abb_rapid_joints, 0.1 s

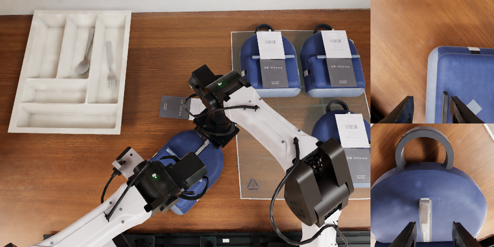R joints 38 120 98 -73 -11 77, 285 11 97, -19 11 -98, -65 -76 4, 32. L joints -49 69 52 -75 -23 -101, 162 166 142, 25 28 -93, 78 -62 2, 32. Camera 59 55 896, 32 3 -95, 5 -100 -2
T_ROB_R: MoveAbsJ [37.6,119.7,98.2,-72.9,-11.0,77.2], vmax, fine, tool0;
T_ROB_R: g_MoveTo 32.4;
T_ROB_L: MoveAbsJ [-49.4,68.7,52.1,-75.4,-22.8,-101.2], vmax, fine, tool0;
T_ROB_L: g_MoveTo 32.4;

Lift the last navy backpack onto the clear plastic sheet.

T_ROB_R: MoveAbsJ [37.5,119.0,103.8,-76.7,-10.2,72.2], vmax, fine, tool0;
T_ROB_R: g_MoveTo 33.1;
T_ROB_L: MoveAbsJ [-40.4,62.1,49.8,-75.3,-25.0,-88.7], vmax, fine, tool0;
T_ROB_L: g_MoveTo 32.3;
